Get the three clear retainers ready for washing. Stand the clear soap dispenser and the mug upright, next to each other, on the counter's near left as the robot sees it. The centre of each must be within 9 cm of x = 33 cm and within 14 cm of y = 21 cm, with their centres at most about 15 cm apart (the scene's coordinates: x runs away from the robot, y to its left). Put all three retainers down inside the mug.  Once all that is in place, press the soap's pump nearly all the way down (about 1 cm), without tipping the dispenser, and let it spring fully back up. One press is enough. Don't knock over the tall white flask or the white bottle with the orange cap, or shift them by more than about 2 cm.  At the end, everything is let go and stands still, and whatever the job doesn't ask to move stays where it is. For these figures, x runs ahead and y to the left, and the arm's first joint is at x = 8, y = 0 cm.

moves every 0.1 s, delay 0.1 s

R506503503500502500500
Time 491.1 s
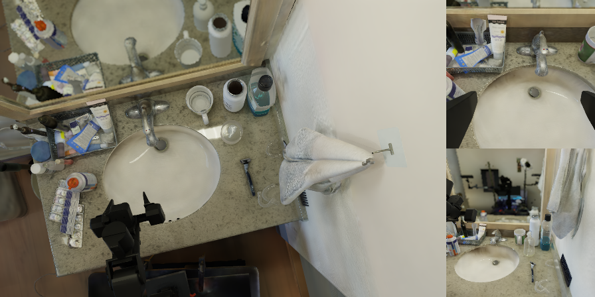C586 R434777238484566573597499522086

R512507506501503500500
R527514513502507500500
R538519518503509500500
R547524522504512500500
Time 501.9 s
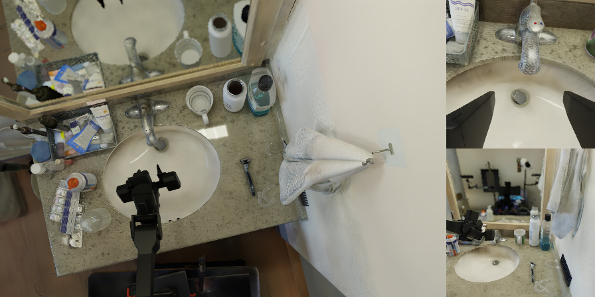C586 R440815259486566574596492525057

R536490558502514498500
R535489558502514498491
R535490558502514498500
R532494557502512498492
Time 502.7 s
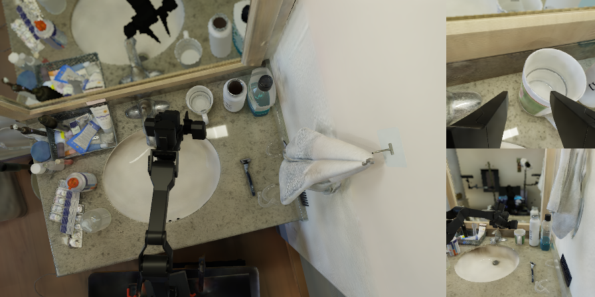C586 R466813304515564576599486492035

R505509517
R501503508
R500501503
R501498501
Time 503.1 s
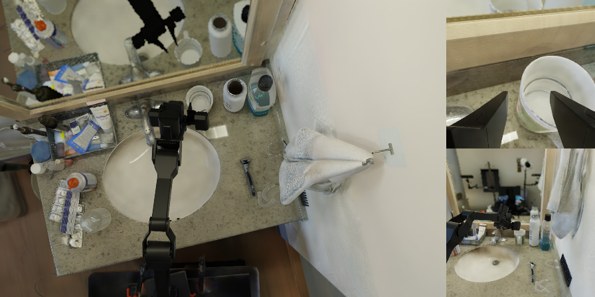C586 R469819312517564575599486490035

hold
R500497501
hold
R501498500
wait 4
R500502502
R500505504499501500500
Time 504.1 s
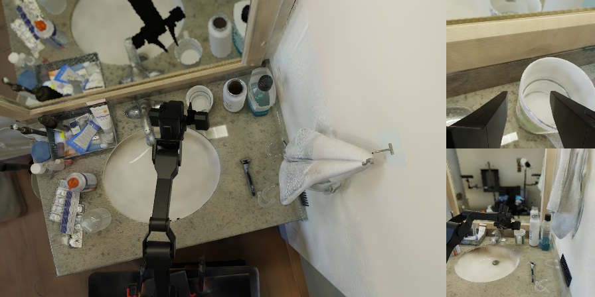C586 R469818312517563576598486490035

R501508509
R502512512
R502514515
R502516515499500500500
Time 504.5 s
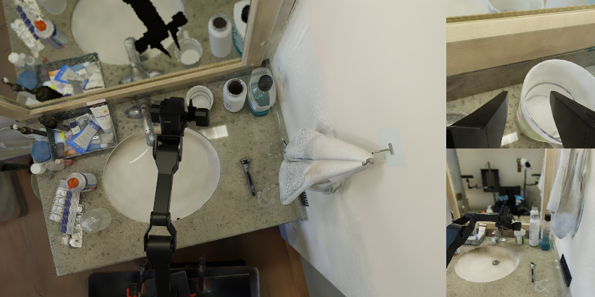C586 R469822316517564575598486490035

R502514512
R503511509
R502507506
R501505503
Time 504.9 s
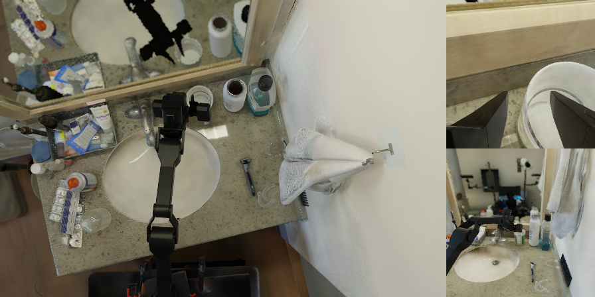C586 R470827320517564575598486490035

R500501501500500500465
R500500500500500500465
R500500500500500500479
R500501500500500500493
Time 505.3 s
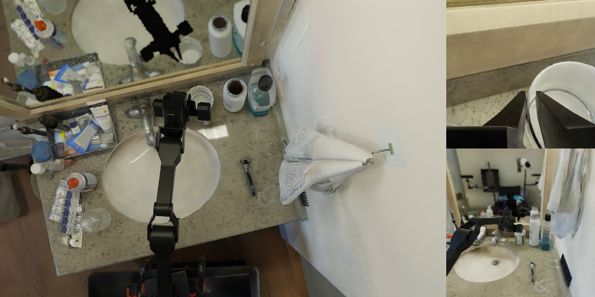C586 R470828321517564575598486490006

R500499500500500500494
R500499500500500500494
R500498500
R500496499
R501490496
R499484493
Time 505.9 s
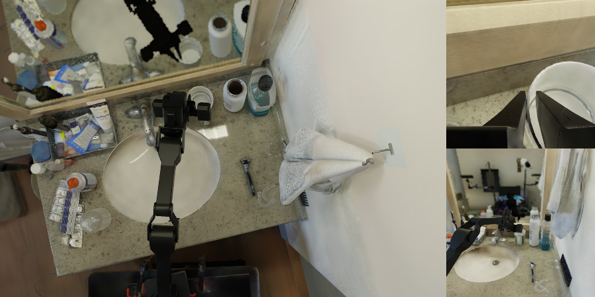C586 R470828320517565574598486490006

R499478491
R499477490
R500483491
R500486494
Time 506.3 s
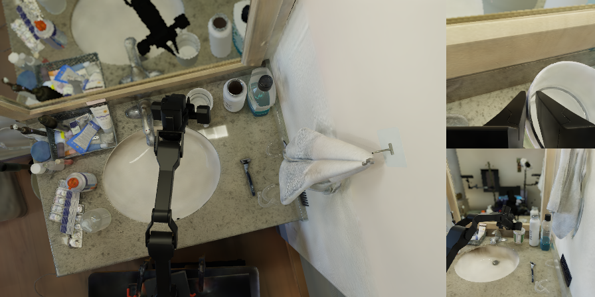C586 R470821317517565574598486490006

R499493497
R500496499
R500496501
R500496501
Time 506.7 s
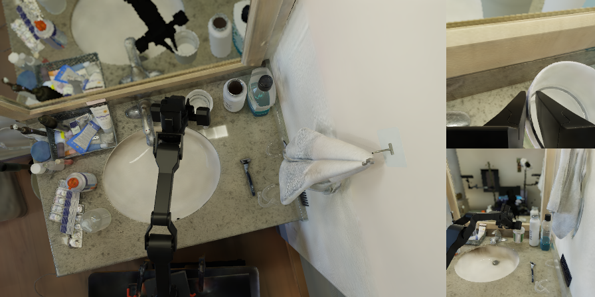C586 R470819315517565574598486490006

R500496501
R500496500
R500497500
hold
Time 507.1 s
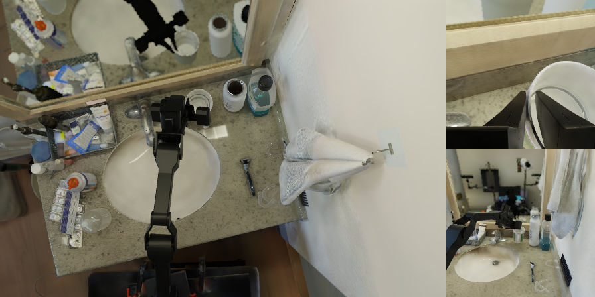C586 R470819315517565574598486490006

hold
hold
R497500493500498500494
R492500485500496500494
R484503468499492500494
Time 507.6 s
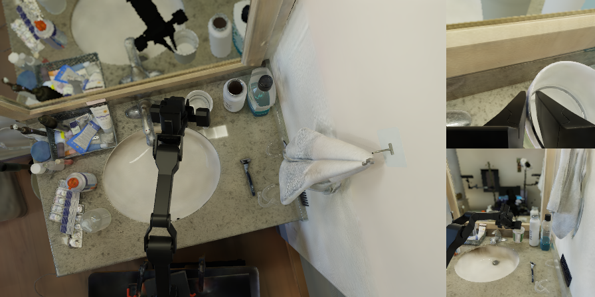C586 R469818314516565574599486491006

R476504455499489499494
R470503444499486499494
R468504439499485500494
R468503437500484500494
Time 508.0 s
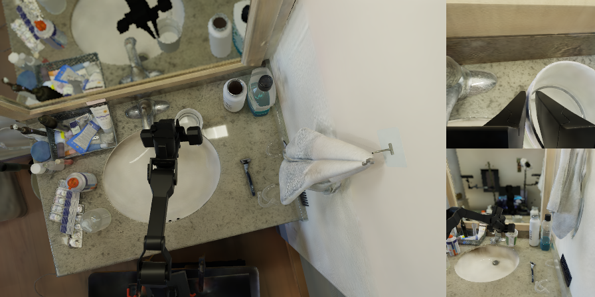C586 R460818295505565575599485506006

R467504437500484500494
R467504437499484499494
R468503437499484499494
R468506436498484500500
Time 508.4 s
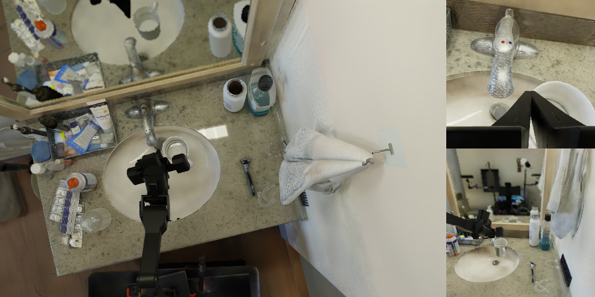C586 R447817270488564575595485528000

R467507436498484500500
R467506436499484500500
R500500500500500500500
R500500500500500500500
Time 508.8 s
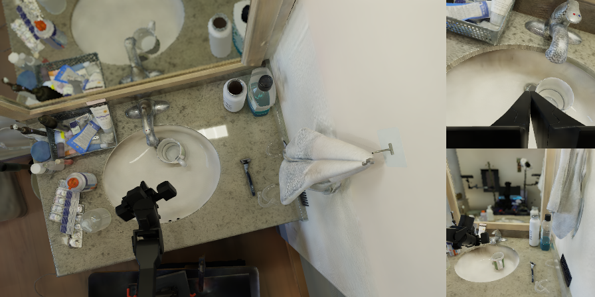C586 R436817248474565572588485545000

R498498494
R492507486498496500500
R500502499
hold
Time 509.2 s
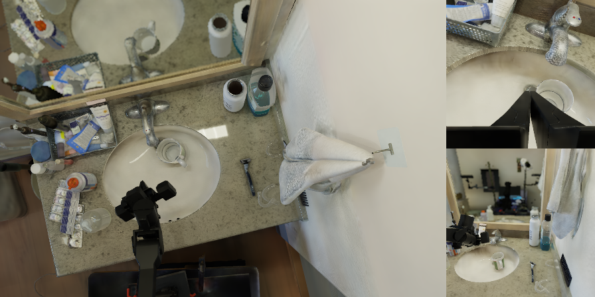C586 R435816248473564572588485546000

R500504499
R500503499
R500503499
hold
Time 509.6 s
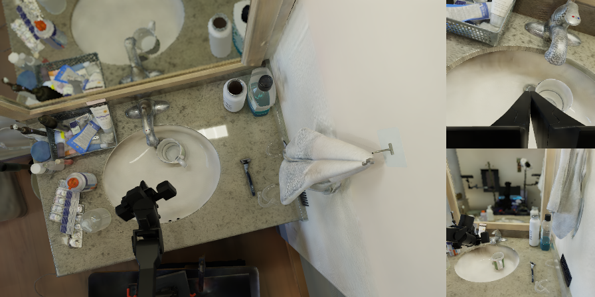C586 R436817248474565572588485546000

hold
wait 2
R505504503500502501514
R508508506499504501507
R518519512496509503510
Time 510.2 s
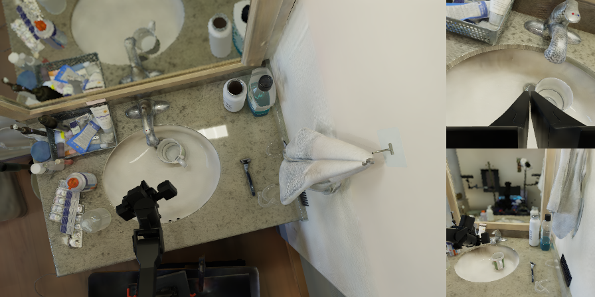C586 R437818249475565572588486544006

R526526517495514504500
R534532523494518505518
R535534525494518505508
R535535525494518505515
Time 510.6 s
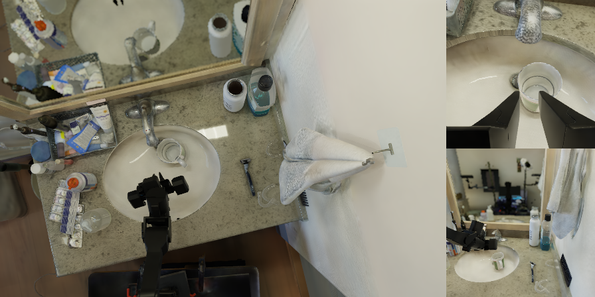C586 R445827254483569571595492530016

R533535525494517505508
R524534525496513504510
R517533524497509503500
R507529521499504501500
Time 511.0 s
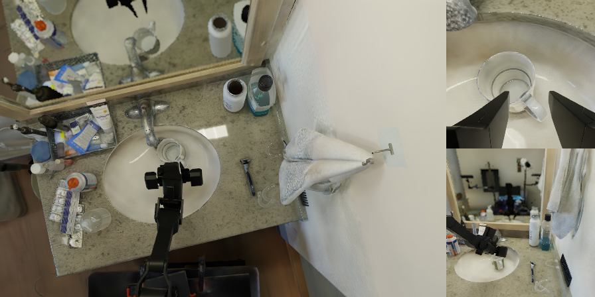C586 R458842264495574567600500507032

R503525519
R500517513
R500510509
R500504504
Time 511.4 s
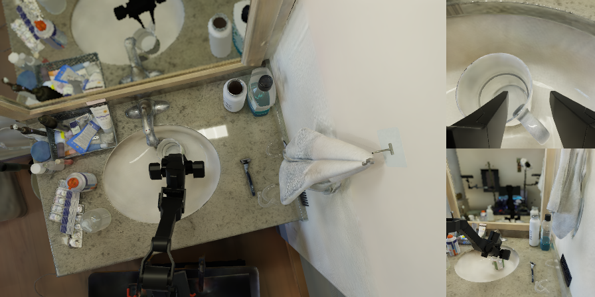C586 R460852271496574567600501504034

hold
hold
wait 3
R500502502
R500505504
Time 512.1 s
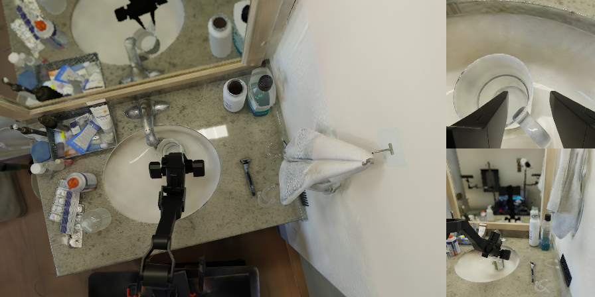C586 R460853272496574567600501504034

R499511508500500501500
R499515511
R499518513
R499519514
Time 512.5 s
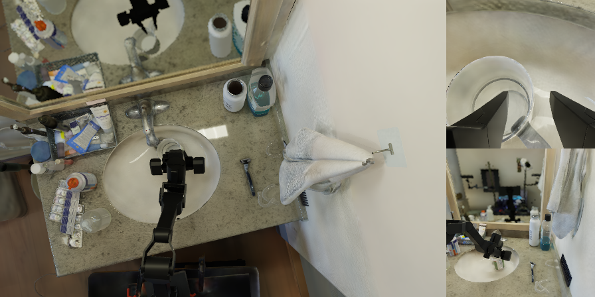C586 R460858275496574567600502504034

R499516512
R499512509
R500507506
R500505503
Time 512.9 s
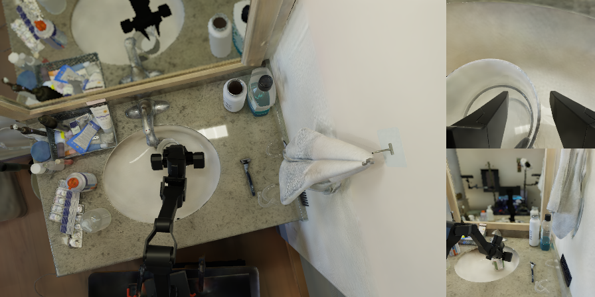C586 R459864279496574567600502504034

R500502501500500501465
R499501500500500501465
R500500500500500501479
R500499500500500500492
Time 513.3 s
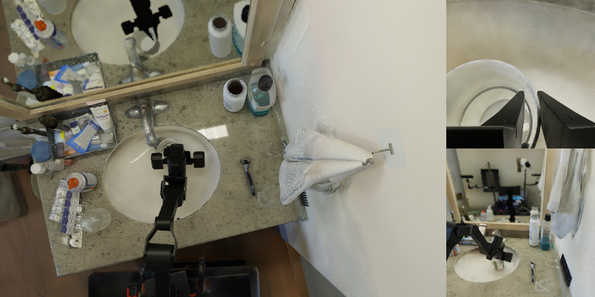C586 R459865280496574567600502503008

R501500500500500500492
R500500500500500500492
R500497499
R500493499
R500486495
R500479492
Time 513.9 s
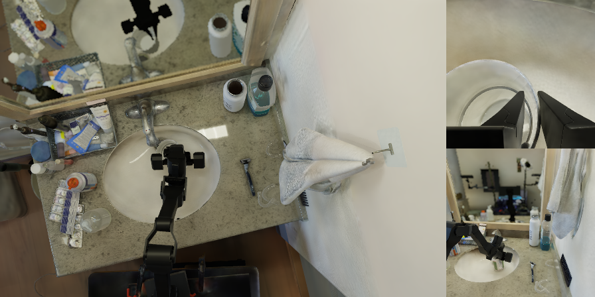C586 R459865279496575566600503503008

R499474488
R499473485
R499478488
R500485492
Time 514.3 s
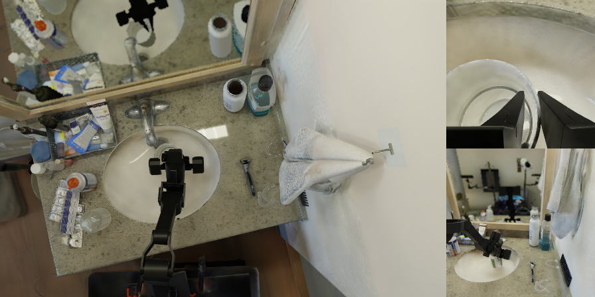C586 R459854274496575566600503503008

R500492497
R500498498
hold
hold
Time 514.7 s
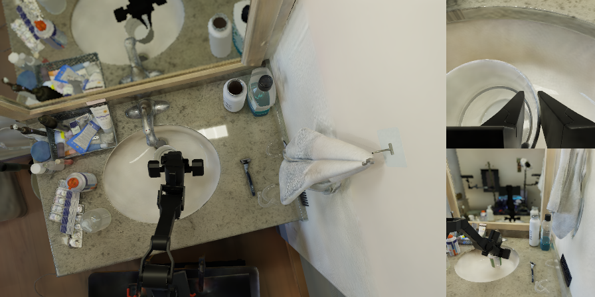C586 R459852272496575566600503503008

R500497502
hold
R501498501
hold
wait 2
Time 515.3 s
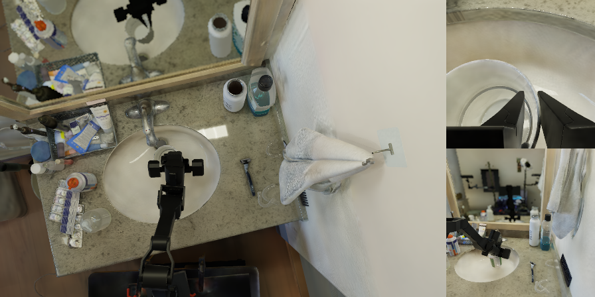C586 R459851273496574567600503503008

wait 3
R499495498
R498489495501499501492
R498476489502498503492
R497467484502498504492
R497459481502497504492
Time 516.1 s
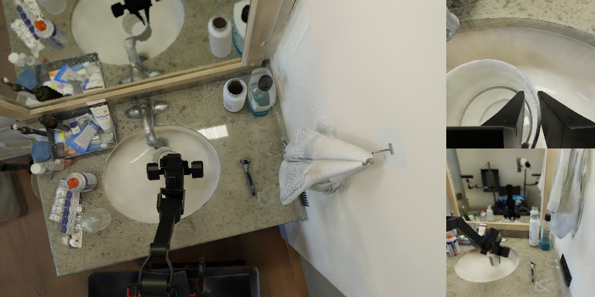C586 R458845270493573568600505505008

R497456479502497504492
R493458476502496505492
R490463473502496504492
R483476465501493503492
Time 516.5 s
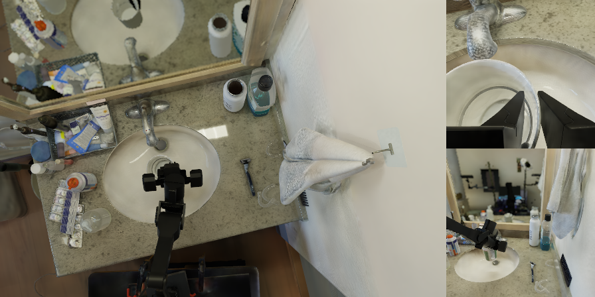C586 R457829263487570570599510509008

R477485459500491502492
R472495453499490501492
R469499451500490500492
R469501450500490500492
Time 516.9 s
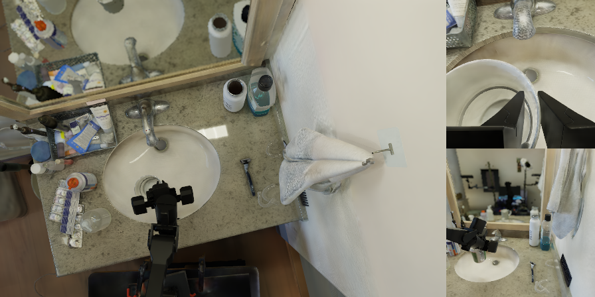C586 R447821245476569568597513521008

R469500450500489500492
R469500450499489500492
R469501449499489500492
R470503452500491500492
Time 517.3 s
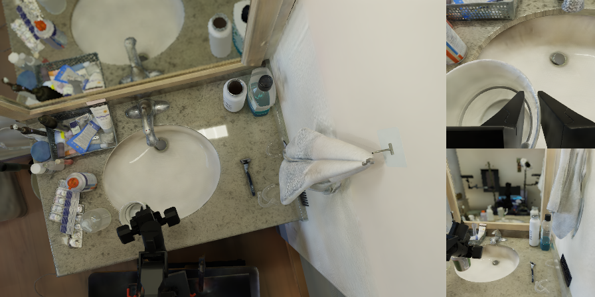C586 R434820225465569564592513536008

R472505455500492500492
R478510462499495500492
R482514468499497500492
R488516477
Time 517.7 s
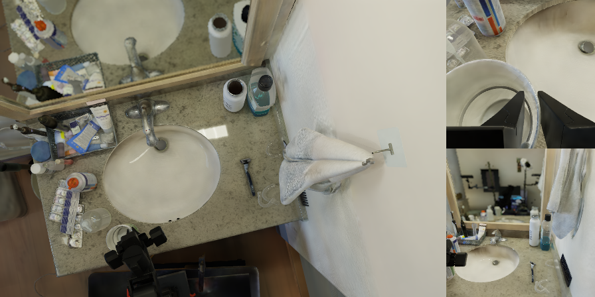C586 R424823209459569560588513545008

R492516484
R496513492
R498510497
R499505500
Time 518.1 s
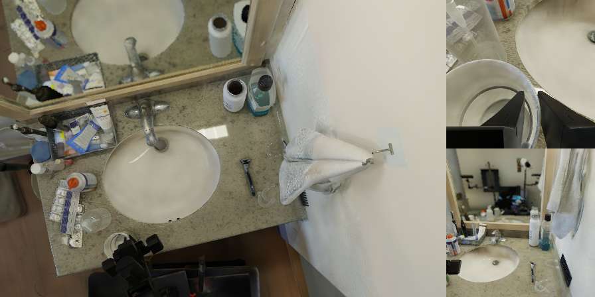C586 R421828203459569559588513546008

R500505500
R501503500
hold
hold
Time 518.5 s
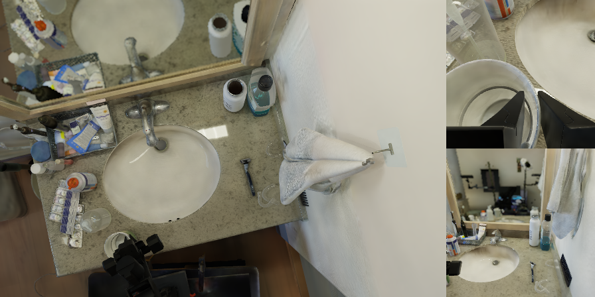C586 R421829203459569560588513545008

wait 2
R500501500
R500503499
R500503499
R500500500
